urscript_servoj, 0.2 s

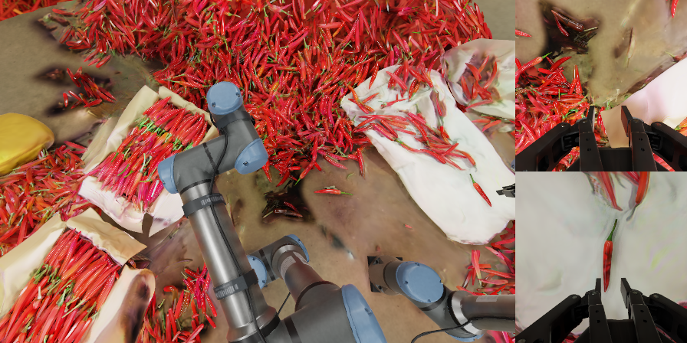R joints -131 -106 -104 -59 93 -71, 341 -737 125, 5 3 -100, 48 -88 0, 29. L joints -63 -73 -105 -92 90 185, 388 329 332, 0 0 -100, -37 93 0, 38. Camera 90 238 1050, 31 3 -95, 4 -100 -2
servoj([-2.2908, -1.8429, -1.8225, -1.0295, 1.6309, -1.2364]) # right
rq_move(171) # right
servoj([-1.0989, -1.2752, -1.8277, -1.6141, 1.5741, 3.2218]) # left
rq_move(144) # left

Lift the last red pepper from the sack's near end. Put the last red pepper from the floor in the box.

servoj([-1.2749, -1.2536, -1.8844, -1.5755, 1.5646, 2.8540]) # left
rq_move(145) # left
